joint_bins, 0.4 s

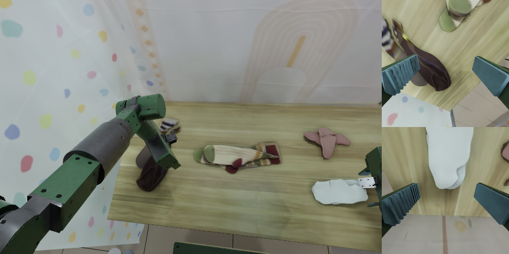R joints 51 97 -82 -108 -12 -33 106, 397 -405 85, 1 -12 -99, 100 7 0, 85. L joints 132 -109 -88 -87 149 53 60, 448 193 119, 0 -16 -99, -79 -60 10, 86. Camera 221 16 817, 42 15 -89, 11 -99 -12

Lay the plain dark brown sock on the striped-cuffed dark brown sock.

128 128 128 128 128 128 128 255 127 129 141 71 128 80 77 255
